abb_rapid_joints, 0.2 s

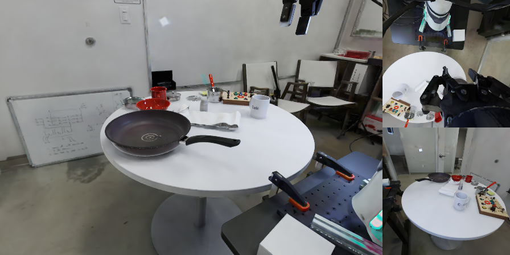R joints 5 -48 -5 -153 10 99 -4, 272 54 398, -11 23 -97, -7 97 24, 66. Camera -18 480 402, 75 -47 -45, -52 -85 2
MoveAbsJ [5.0,-48.4,-4.6,-153.1,10.0,99.0,-4.2], vmax, fine, tool0;
g_MoveTo 65.5;

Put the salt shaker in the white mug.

MoveAbsJ [4.6,-40.4,-5.5,-151.2,8.8,105.6,-5.4], vmax, fine, tool0;
g_MoveTo 66.1;
